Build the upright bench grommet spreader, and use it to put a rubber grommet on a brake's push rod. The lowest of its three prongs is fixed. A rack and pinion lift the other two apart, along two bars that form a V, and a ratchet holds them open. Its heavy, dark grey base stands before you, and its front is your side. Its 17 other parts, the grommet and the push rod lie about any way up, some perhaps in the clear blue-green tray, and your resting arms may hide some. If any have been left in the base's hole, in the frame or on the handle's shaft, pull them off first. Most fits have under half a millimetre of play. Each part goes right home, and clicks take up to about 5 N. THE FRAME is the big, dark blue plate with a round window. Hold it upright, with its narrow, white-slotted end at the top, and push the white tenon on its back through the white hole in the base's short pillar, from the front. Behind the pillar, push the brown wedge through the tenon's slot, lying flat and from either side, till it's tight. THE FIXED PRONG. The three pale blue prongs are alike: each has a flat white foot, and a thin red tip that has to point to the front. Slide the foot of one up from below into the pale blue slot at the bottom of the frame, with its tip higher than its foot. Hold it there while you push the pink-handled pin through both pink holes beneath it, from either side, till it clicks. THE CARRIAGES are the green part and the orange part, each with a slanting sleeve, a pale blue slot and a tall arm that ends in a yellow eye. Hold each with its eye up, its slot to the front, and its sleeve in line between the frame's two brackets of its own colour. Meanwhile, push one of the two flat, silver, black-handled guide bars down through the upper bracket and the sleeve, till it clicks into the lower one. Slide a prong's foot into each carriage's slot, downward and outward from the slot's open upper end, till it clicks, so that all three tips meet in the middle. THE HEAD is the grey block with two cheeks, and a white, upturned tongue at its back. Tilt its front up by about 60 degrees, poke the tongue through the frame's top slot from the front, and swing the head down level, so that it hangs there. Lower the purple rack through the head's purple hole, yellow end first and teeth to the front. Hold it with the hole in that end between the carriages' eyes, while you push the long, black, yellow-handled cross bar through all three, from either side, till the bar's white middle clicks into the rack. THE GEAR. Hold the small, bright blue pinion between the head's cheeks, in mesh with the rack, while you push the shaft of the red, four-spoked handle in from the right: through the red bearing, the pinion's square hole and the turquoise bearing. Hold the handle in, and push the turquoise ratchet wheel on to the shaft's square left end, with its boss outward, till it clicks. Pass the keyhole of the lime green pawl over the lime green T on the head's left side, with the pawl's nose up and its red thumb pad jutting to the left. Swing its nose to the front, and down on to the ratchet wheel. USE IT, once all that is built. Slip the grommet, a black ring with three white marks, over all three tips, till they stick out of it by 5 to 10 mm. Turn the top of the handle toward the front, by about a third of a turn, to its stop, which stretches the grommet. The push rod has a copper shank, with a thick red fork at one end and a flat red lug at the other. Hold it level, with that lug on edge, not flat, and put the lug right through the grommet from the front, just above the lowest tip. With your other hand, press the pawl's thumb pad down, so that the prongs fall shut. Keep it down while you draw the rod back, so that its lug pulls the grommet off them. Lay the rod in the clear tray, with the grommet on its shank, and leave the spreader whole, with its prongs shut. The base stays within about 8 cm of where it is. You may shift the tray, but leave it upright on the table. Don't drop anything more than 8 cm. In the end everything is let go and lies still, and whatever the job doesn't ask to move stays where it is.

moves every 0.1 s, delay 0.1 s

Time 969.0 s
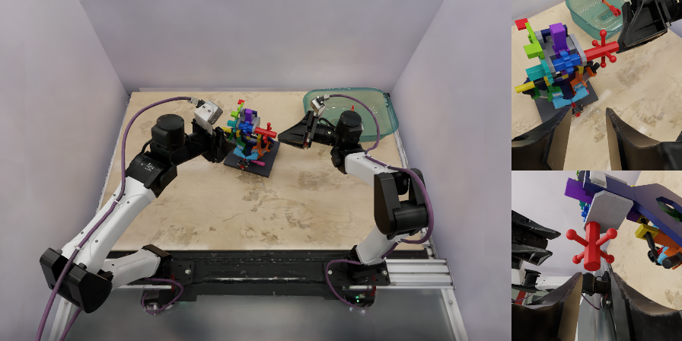C561 R519679379405501531512593534033 L484665365571531563569487429036

R499500498 L507483524506515507490
R500503499 L507485525506513506494
R500503499 L505491519505511505490
R500503500 L505492515505510504494
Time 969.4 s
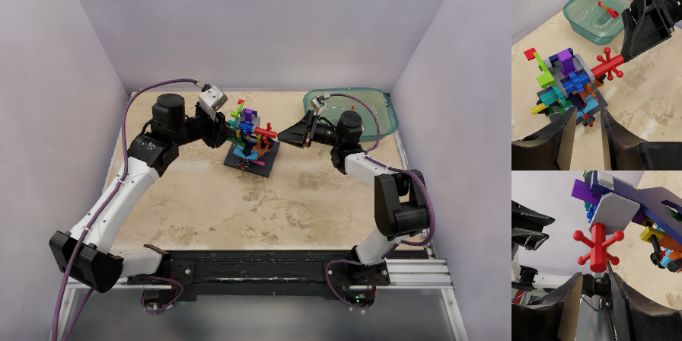C561 R518678379405500531512593536033 L486660372575532558562495422025

L504492515504509502490
L503492516504508502494
L503493517504508502491
L503494517504507502494
